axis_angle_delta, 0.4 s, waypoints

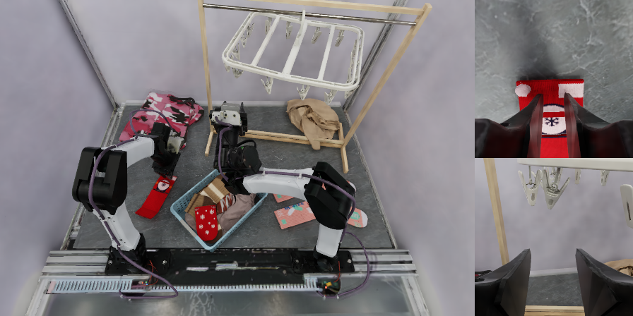R 348 -4 385, 91 -11 39, -13 -99 3, 45. L 330 252 23, 26 -9 -96, -34 -94 0, 20. Camera -193 1 891, 57 -2 -82, -1 -100 2

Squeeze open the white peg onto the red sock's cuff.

right position: 0.0 0.0 0.1; rotation: 0.39 -0.86 -0.32 0.5; gripper: 4.6
left position: -1.4 0.7 -1.8; rotation: 0.19 0.98 -0.03 2.6; gripper: 0.5
